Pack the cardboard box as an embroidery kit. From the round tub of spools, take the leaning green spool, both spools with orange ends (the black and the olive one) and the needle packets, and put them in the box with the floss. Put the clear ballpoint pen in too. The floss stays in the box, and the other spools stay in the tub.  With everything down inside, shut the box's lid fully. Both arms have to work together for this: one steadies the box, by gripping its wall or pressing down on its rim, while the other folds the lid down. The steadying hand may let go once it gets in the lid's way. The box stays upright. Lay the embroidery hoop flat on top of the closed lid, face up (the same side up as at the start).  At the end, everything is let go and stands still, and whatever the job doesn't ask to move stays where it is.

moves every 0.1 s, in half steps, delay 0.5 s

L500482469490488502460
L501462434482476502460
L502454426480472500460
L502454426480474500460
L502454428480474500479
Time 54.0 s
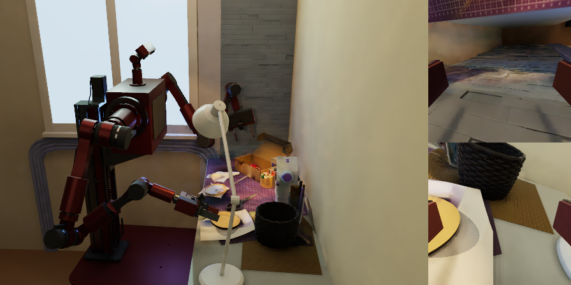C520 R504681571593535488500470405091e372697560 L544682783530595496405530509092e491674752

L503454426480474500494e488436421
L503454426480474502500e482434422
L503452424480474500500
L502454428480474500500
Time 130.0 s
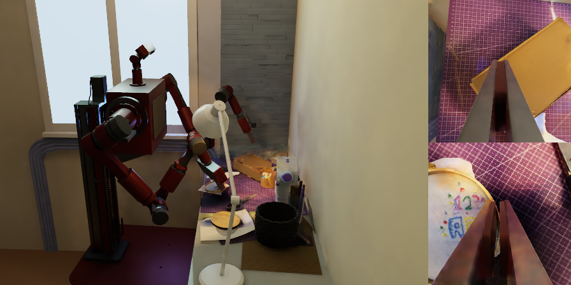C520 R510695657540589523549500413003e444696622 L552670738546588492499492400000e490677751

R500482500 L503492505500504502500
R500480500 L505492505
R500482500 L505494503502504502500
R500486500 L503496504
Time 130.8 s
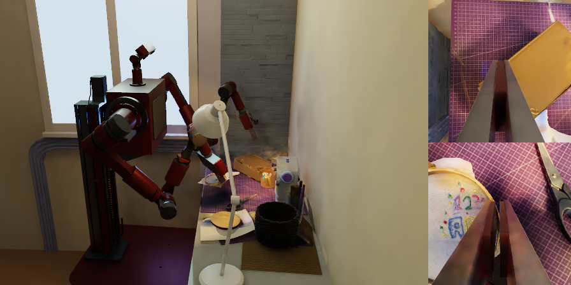C520 R510687657540589523549500413003e450692625 L554667740544589490493493401000e494674752

R502490500 L502496502
R500492500 L502496502500502500500
R500492502 L502496502
R500494500 L502498502500502502500
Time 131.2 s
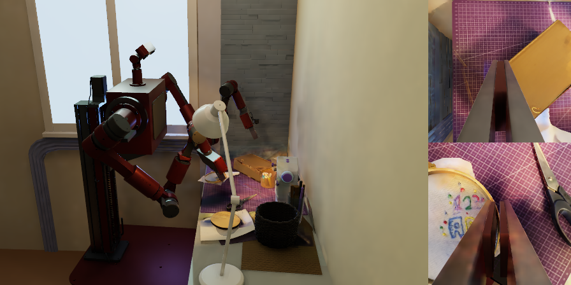C520 R510684657540589523549500413003e452691625 L554666740543590490492493401000e495672752

R500494500
R500494500 L500498502
R500494500
R500496500 L502498502500502500500
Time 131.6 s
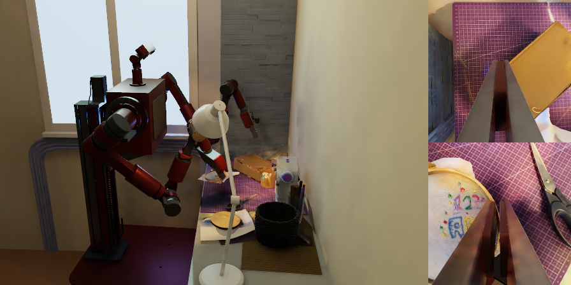C520 R510683657540589523549500413003e454689626 L555665741542590490490493401000e496671753

R500496500
R500496500 L500498502e498496490
R500494500 L500498502e498496490
R500494500 L500498500500502502500
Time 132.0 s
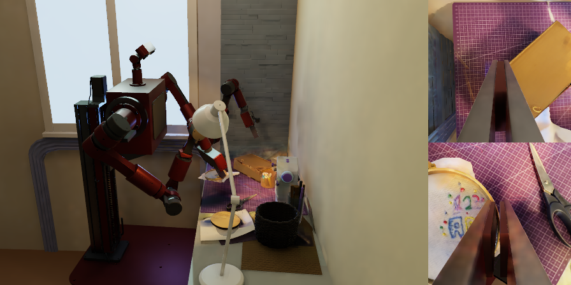C520 R510682657540589523549500413003e455689626 L555665741542590489490493401000e496671753

R500494500 L500496502
R500494500 L502496502
R500496500
hold
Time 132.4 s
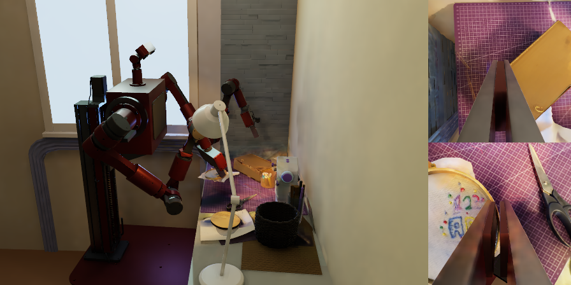C520 R510681657540589523549500413003e456688627 L555665742542590489489493401000e496671752

hold
hold
hold
hold
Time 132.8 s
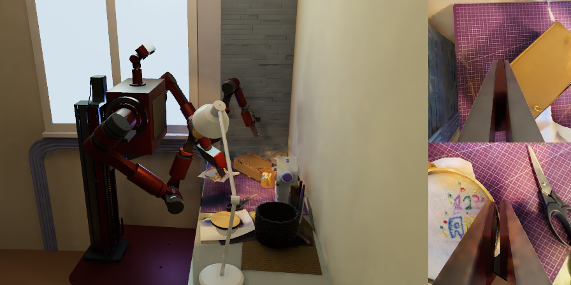C520 R510680657540589523549500413003e457687627 L556664742541590489488494401000e497670752

R507498503e502498502
R523496512e507492507
R541492522502502500498e515484511
R557488531504504499498e522476516
R571488541504504501498e527468521
R584488551e531460524
R588488560504502501498e534456526
R589490568e532452528
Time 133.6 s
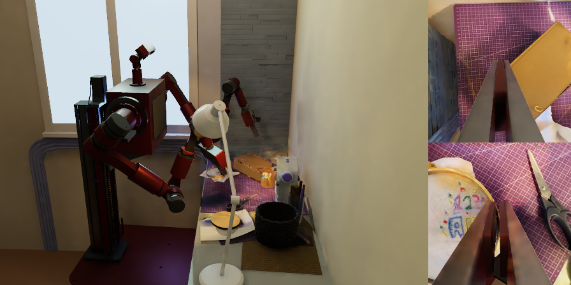C520 R514679659540589523548501413003e459685629 L556664742541591489488494401000e497670752

R586494573e531448531
R578496576e529446533
R571500578e527444531
R563504579e522444530
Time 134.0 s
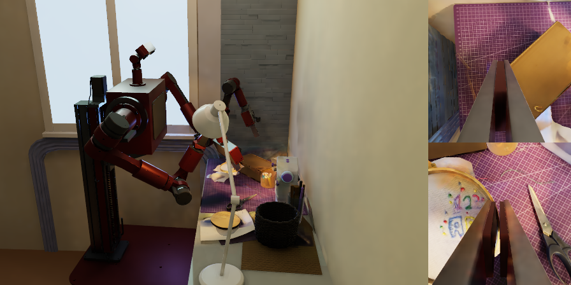C520 R532677670540588525546504411003e465677633 L556664742541591489488494401000e497670752

R552508577498498498498e518446531
R541512571e516448527
R529514565496498499498e511454524
R522514557496496499498e511458522
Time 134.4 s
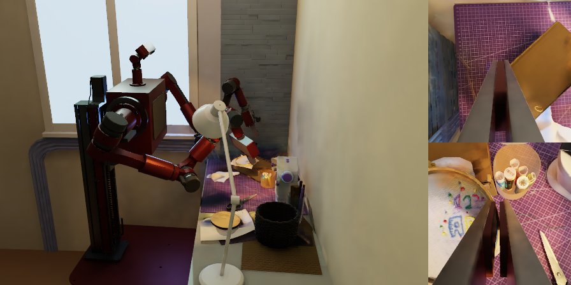C520 R549676686540588525546504411003e471666640 L556664742541591489488494401000e497670752

R515510544e507466517
R508510531498498500498e505476513
R504506520e502484508
R501502506e501494504
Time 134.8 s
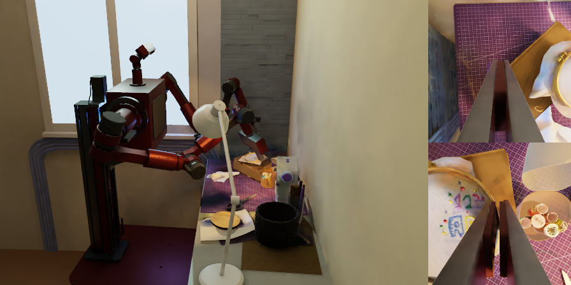C520 R559679701540588523547502412003e474656645 L556664742541591489488494401000e497670752

hold
hold
hold
hold
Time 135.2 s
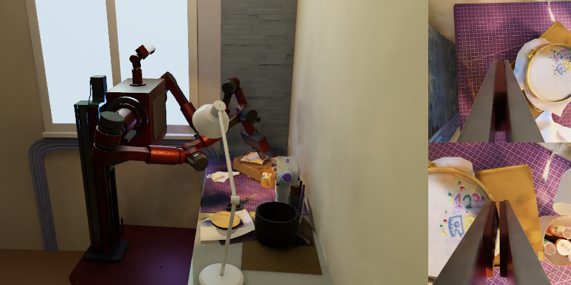C520 R561681708540589523549501413003e475651648 L556664742541591489488494401000e497670752

R500510498
R502522498
R502522498
R502518498498502500498
R502510500498502500516e490502510
R500502500500500500516e492502510
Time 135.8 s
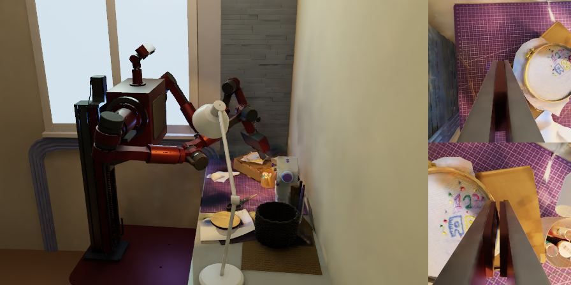C520 R561682709540588523549501413003e475651649 L556664742541591489488494401000e497670752

hold
hold
hold
hold
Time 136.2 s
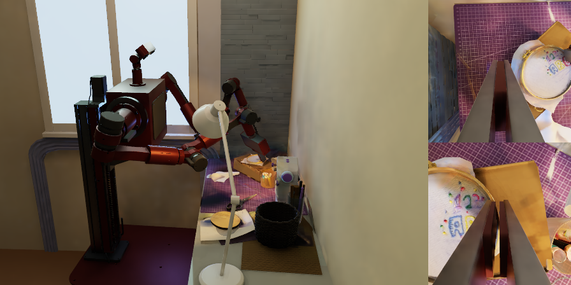C520 R562685708541589522548500412013e474651649 L556664742541591489488494401000e497670752

R496476501
R490450502502498500500
R476444480
R465444458498500498500
R461442459e484510511
R460442461e485502515
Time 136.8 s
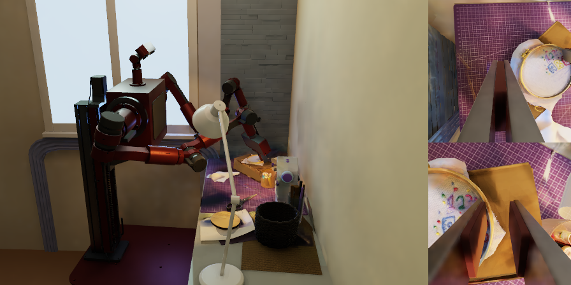C520 R561684708540589522548500412018e474651650 L556664742541591489488494401000e497670752

R477466478
R495494497
hold
hold
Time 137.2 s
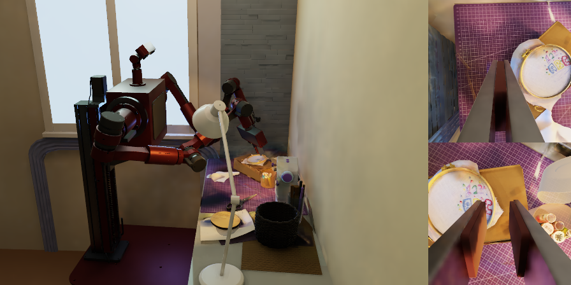C520 R555670702541588522549499413018e473652651 L556664742541591489488494401000e497670752

hold
L500500500500500500530
L500500502500502500530
L500500502500500500511
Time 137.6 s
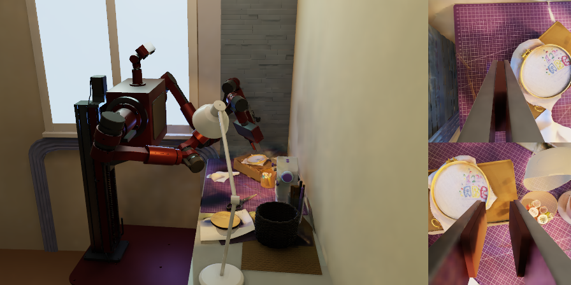C520 R552666699541588522549499413018e471652652 L556664742541591489488494401010e497670752

hold
hold
hold
hold
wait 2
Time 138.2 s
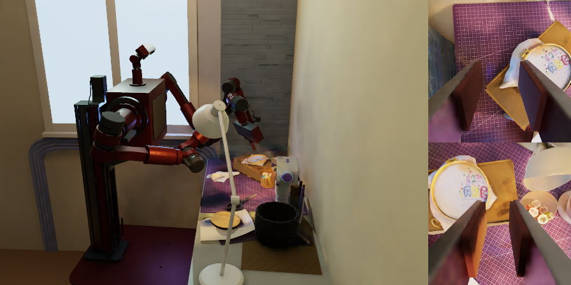C520 R552666699541588522549499413018e471652652 L556664742541591489488494401031e497670752

hold
hold
hold
hold
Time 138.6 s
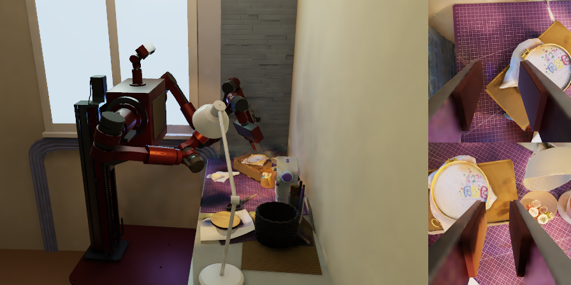C520 R552666699541588522549499413018e471652652 L556664742541591489488494401031e497670752

hold
hold
hold
hold
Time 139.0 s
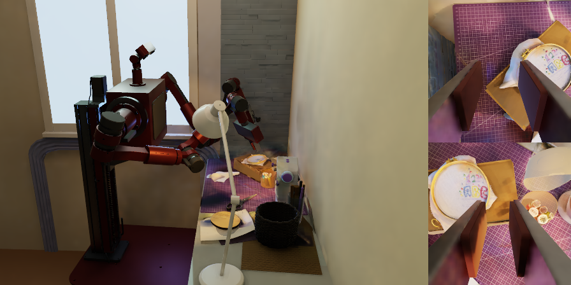C520 R552666699541588522549499413018e471652652 L556664742541591489488494401031e497670752

hold
hold
hold
hold
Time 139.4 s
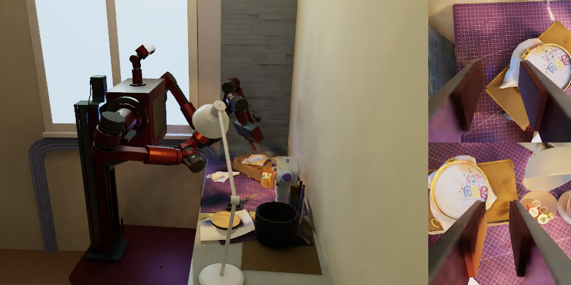C520 R552666699541588522549499413018e471652652 L556664742541591489488494401031e497670752

done
